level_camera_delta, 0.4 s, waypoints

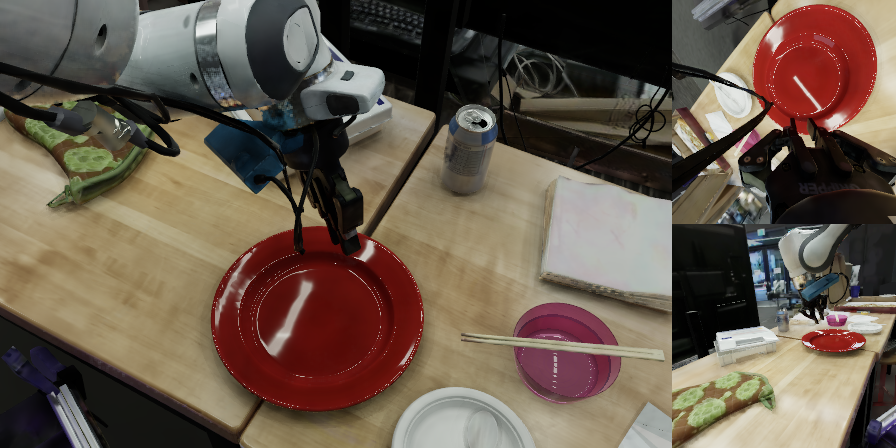R 10 616 469, 26 91 -31, -43 40 81, 27. Camera 719, 0 78 62, 100 0 0

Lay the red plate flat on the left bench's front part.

R345506545465459478499
